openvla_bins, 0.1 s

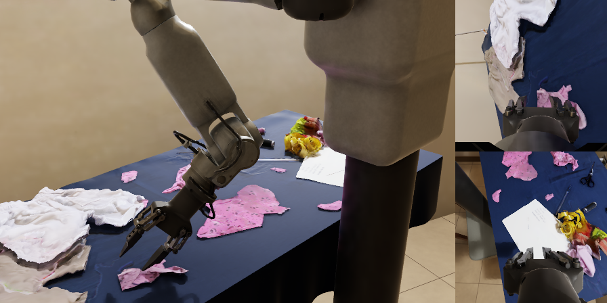R 370 -112 1493, -33 93 18, -50 -34 80, 23. L -172 200 1049, -67 74 8, 68 57 47, 55. Camera 625, 0 -92 -39

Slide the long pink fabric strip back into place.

128 128 128 128 128 128 63 128 128 128 128 128 128 159
